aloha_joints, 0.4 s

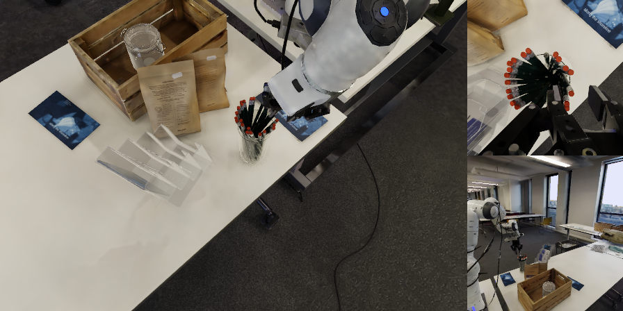R joints 12 11 29 -120 -22 117 15, 436 286 203, 2 -31 -95, -63 74 -26, 36. Camera 789 527 827, -31 -34 -89, -74 67 1
[0.203, 0.194, 0.498, -2.092, -0.386, 2.044, 0.255, 0.41]

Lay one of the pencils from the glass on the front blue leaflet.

[0.193, 0.189, 0.488, -2.150, -0.399, 2.124, 0.266, 0.41]
